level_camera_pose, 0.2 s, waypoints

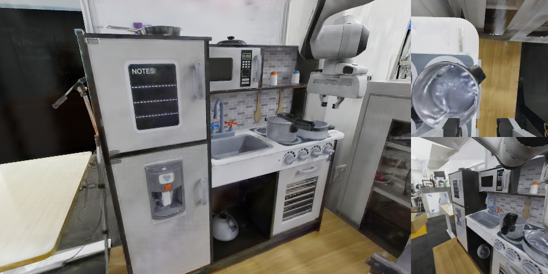R 467 143 752, -1 100 1, 41 2 -91, 33. Camera 290, -1 33 95, 100 3 0
R617536438499600501541502409033

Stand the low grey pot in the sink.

R617538438500600499541499409034
